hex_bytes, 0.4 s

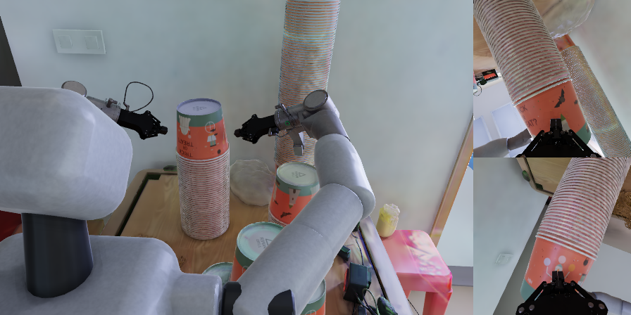R 8 450 919, -83 44 35, -17 41 -90, 0. L -208 450 932, 86 44 26, -7 -41 91, 0. Camera 810, 1 50 87, 100 -1 0

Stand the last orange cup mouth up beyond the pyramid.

7C07E0896800800800FFF7C1810899801802800FFF
